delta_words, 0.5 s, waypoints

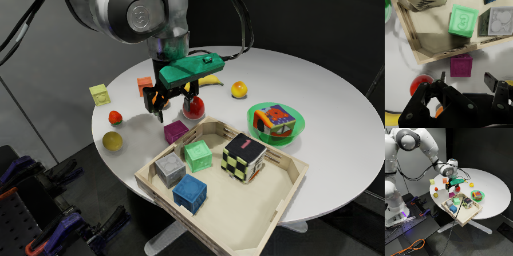R -57 359 463, -1 100 0, -83 -1 -55, 80. Camera 461, -2 66 75, 100 2 0

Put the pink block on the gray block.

R left 2 down 48 away 2 cw 1 open 1
